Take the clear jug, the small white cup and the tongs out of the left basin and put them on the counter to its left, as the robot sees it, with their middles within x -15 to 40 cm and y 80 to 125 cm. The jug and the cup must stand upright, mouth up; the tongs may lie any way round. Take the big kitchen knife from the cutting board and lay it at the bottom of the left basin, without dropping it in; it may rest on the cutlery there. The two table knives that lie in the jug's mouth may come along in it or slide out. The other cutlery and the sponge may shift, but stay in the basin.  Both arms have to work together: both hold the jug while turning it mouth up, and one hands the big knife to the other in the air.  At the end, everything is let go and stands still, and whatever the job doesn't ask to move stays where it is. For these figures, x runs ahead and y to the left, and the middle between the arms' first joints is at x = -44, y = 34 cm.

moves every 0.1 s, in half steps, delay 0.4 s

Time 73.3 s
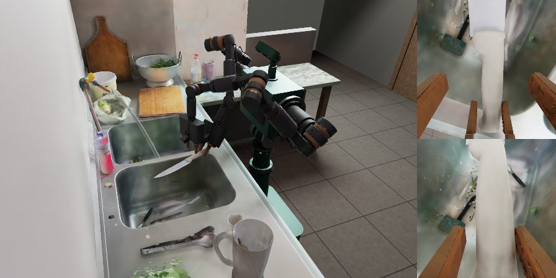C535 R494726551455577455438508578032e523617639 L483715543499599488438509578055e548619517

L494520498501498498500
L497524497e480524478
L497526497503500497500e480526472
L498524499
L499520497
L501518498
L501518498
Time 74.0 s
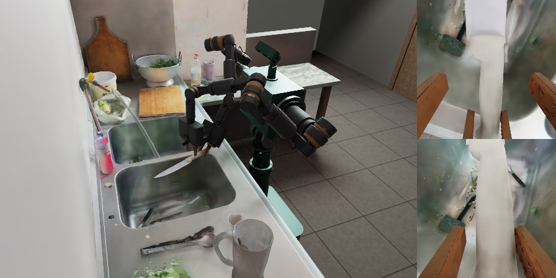C535 R494726551455577455438508578032e523617639 L482718542499599488438509578055e545621515

L501516498e490514488
L501518498e490514486
L501518498
L501518498
L500510500500500500460
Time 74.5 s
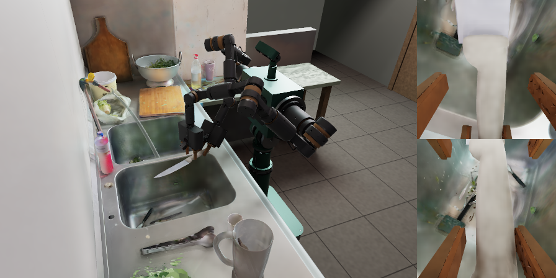C535 R494726551455577455438508578032e523617639 L482723542500599489438508578055e543624514

L502502501500500500460
L500500500500500500460
L500500500500500500465
L500500500500500500467
L500500500500500500467
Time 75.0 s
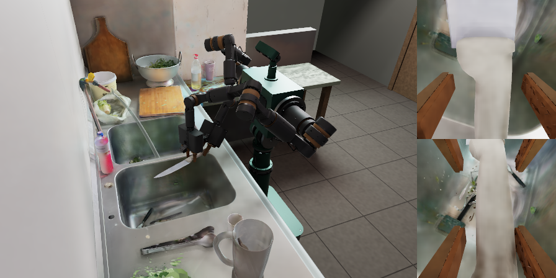C535 R494726551455577455438508578032e523617639 L482727542500599490438508578040e542626512

L500500500500500500467
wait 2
R500500500500500500524
R500500500500500500524
R500498500498500499520
R500500500500500500509
hold
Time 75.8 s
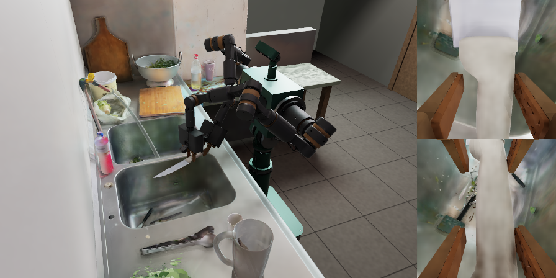C535 R494726551455577456438508578033e523617639 L482727541500599490438508578033e542626512

hold
hold
R503490503
R504482506
R504482506
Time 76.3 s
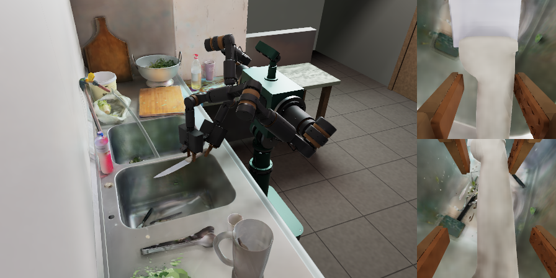C535 R494726551455577455438508578055e523617639 L482727541500599490438508578033e542626512

R505484504
R503484503
R503486503
R502490501
R502490501 L500498500
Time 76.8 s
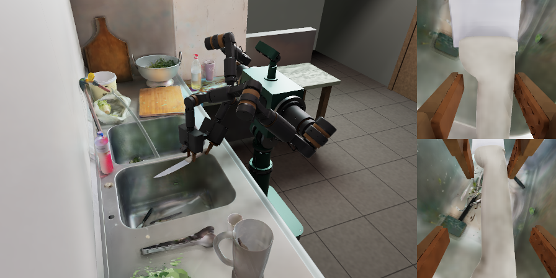C535 R494723551455577455438509578055e523615641 L482727541500599490438508578033e542626512

R501490503 L500496500
R503490503 L500496500
R503492503 L500496500
R502492501 L500494500
R500492500 L500496500
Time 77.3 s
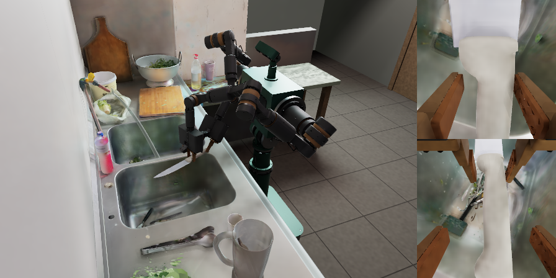C535 R495719552455577455438509578055e523614643 L482727541500599490438508578033e542626512

R501494503 L500496500
R501496503 L500496500
R502496501 L500496500
R502494501
R502496501
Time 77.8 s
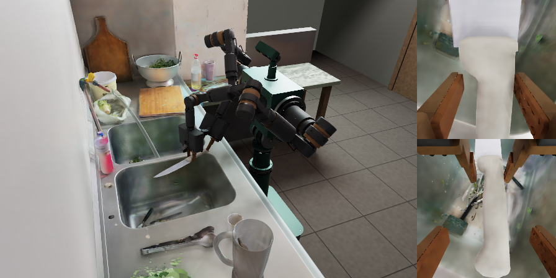C535 R496717552455577455438509578055e523612644 L482726541500599489438509578033e542626512

R500496500 L500498500
R499496502 L500496500
R499496502
R502496501 L500496500
R502494501
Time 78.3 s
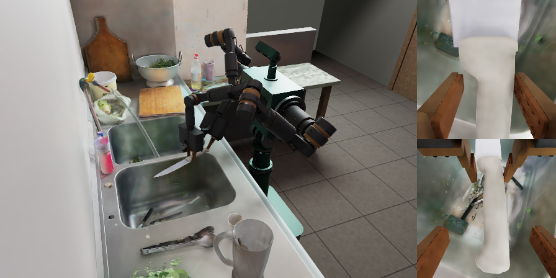C535 R496716553455577455438509578055e523612645 L482726541500599489438509578033e542626512

R501496503
R502496501 L500496500
hold
hold
hold
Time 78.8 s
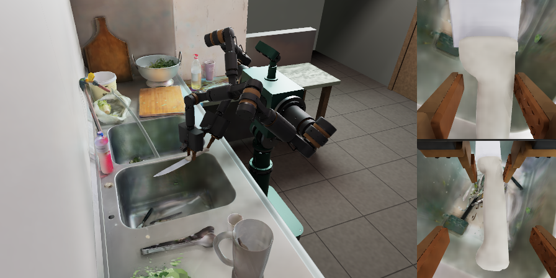C535 R496715553455577455438509578055e523611646 L482725541500599489438509578033e542626512

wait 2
R485496518500502500500e496492511
R452486563501510503500e486474539
R422478616501518504500e478456573
R418474649499522502500e476446596
R432474658500524500500e481448606
R456480633499520497500e487460593
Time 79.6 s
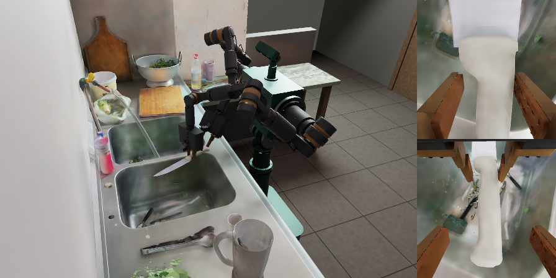C535 R494714557454577456439508579055e522609649 L482725541500599489438509578033e543625512

R479488586499512497500e494474564
R493496531e497492525
R500500506
hold
hold
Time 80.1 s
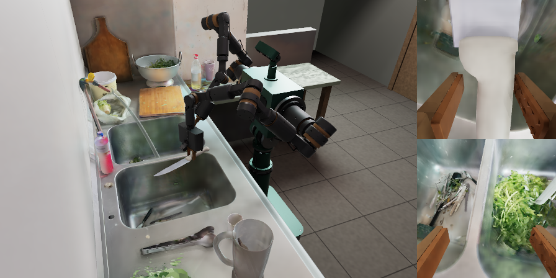C535 R478708592446577466454507589055e518598670 L482725541500599489438509578033e543625512

hold
L492518497e491512501
L472568494499504502490e473540505
L456634493499508504490e449578511
L455688494501512504490e437612515
L467722503501520503490e437636520
L489734513501524503490e447650528
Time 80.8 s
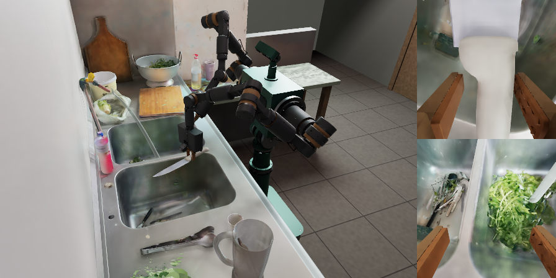C535 R477708595445577466456508589055e517597673 L481725541500599490438508578033e542626512

L512724526503526503490e464646529
L529702536504528501490e478636530
L539656540504524499490e490608528
L530594528503516499490e498564518
L515536512e500524506
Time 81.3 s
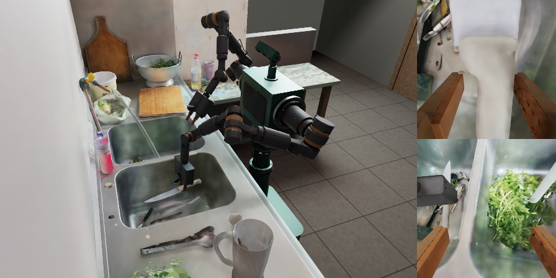C535 R477708595445577466456508589055e517597673 L470779542492599492452503588033e528658517

L503508503
hold
hold
hold
L504510501
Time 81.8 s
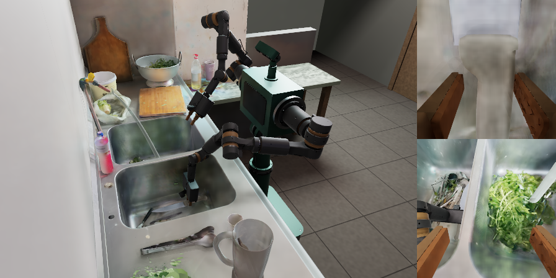C535 R477708595445577466456508589055e517597673 L476807548490599495466501594033e525679522

L506522502503498499490
L506528502
L506524502
L504516501
L502512501
L502512501
L500508500500500500515
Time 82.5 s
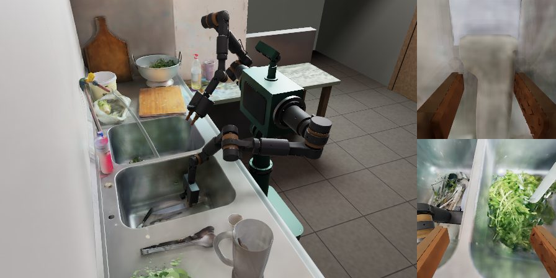C535 R477708595445577466456508589055e517597673 L476811549491599496465500594033e525682522

L500504500500500500515
L500500500500500500512
hold
hold
hold
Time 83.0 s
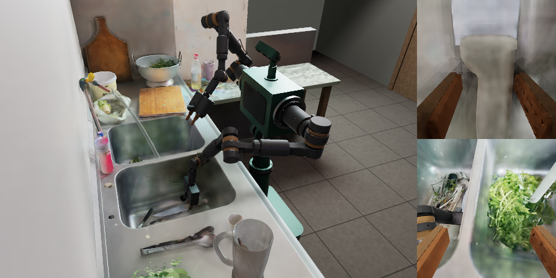C535 R477708595445577466456508589055e517597673 L476814548491599496465500594041e525684522

hold
L500488500
L500476500
L498472499
L498484499
L500484500
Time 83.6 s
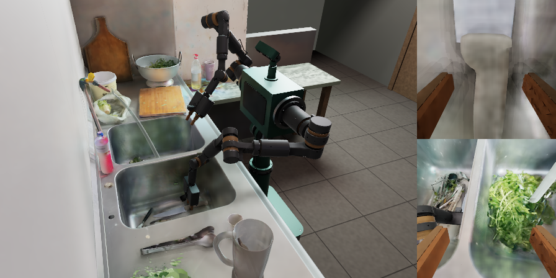C535 R477708595445577466456508589055e517597673 L476813548491599496465500594047e525684522

L500476500
L498470499
L498482499
L498494499
hold
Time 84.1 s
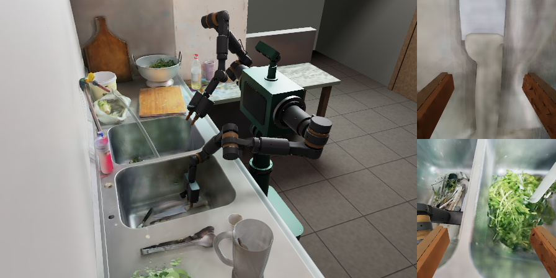C535 R477708595445577466456508589055e517597673 L477808549491599496466500594047e525679522

hold
L489474494e500484487
L461402479501498503500e504442459
L435318468504498508500e513396428
L428256463507500511500e532368412
L442228466508504513500e548362409
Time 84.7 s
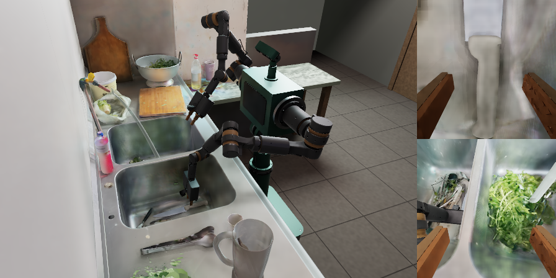C535 R477708595445577466456508589055e517597673 L476804548491600496466501594047e525674520

L465254473505506515500e555382424
L485338484502506511500e540426453
L494434494502502505500e518470481
L498488499
hold
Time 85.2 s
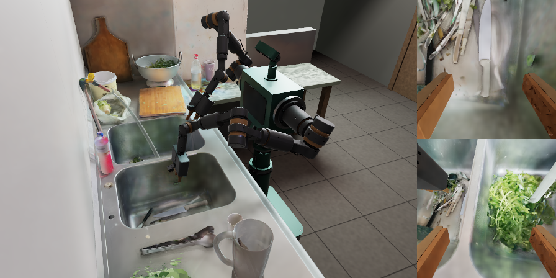C535 R477708595445577466456508589055e517597673 L463750541484599500467495594047e531649503

hold
hold
hold
hold
hold
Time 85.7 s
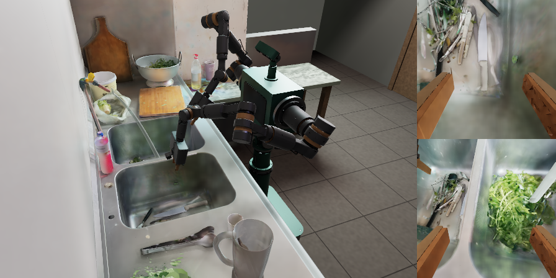C535 R477708595445577466456508589055e517597673 L462736539481598502469492595047e536641497

hold
hold
hold
hold
hold
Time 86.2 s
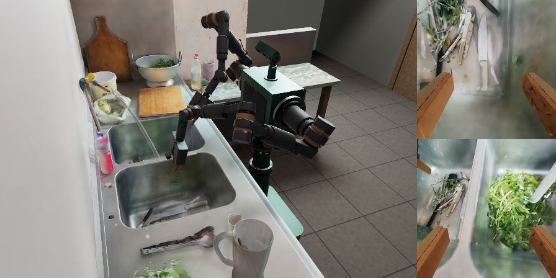C535 R477708595445577466456508589055e517597673 L462736539481598502469492595047e536641497

hold
hold
hold
hold
hold
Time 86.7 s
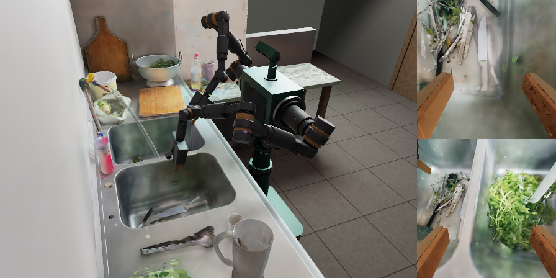C535 R477708595445577466456508589055e517597673 L462736539481598502469492595047e536641497

done
